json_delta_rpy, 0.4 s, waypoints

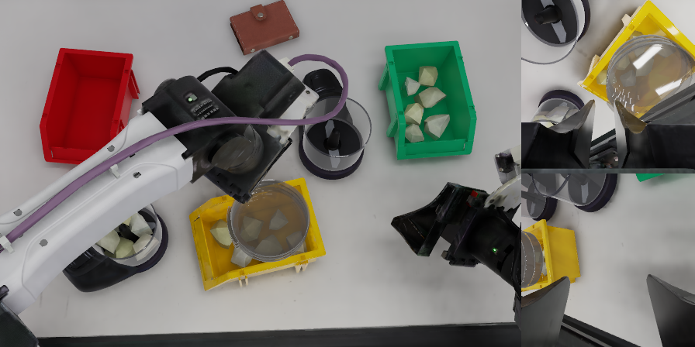R 218 -212 105, 70 44 -56, 6 -82 -56, 85. L 260 41 159, 24 -19 -95, -64 -77 -1, 22. Camera -1 13 868, 36 0 -93, -1 -100 0

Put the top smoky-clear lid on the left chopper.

{"right": {"position": {"x": 0.1, "y": 0.1, "z": 0.2}, "rotation": {"roll": 0.0, "pitch": -0.1, "yaw": 0.0}}, "left": {"position": {"x": 2.4, "y": -6.0, "z": 0.1}, "rotation": {"roll": -1.4, "pitch": -0.4, "yaw": -0.5}}}
